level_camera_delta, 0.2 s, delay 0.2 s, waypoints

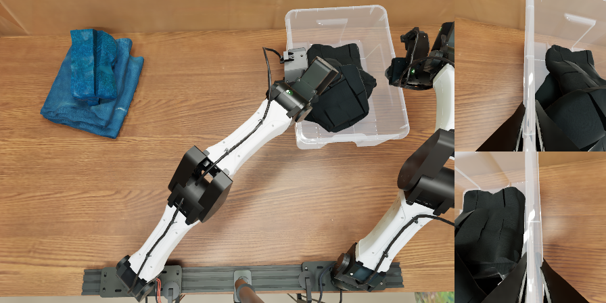R 434 764 488, -13 86 50, 99 13 3, 10. L 177 765 458, 14 71 70, 98 -21 2, 11. Camera 898, 0 94 33, 100 0 0

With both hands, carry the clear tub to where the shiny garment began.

R494535495492500506532 L493533499494503506531
